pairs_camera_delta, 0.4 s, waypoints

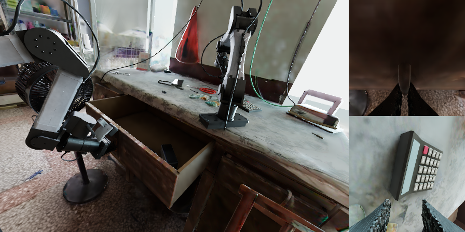R 334 -171 815, 33 94 5, 61 -18 -77, 39. L -260 134 600, 44 29 85, 75 39 -53, 9. Camera 498, 15 -88 -44

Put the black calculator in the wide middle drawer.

R: position x=+26 y=+19 z=+31 rotation rx=-0.1 ry=+9.5 rz=-0.9 grip=+1 | L: position x=+0 y=+0 z=+0 grip=-9
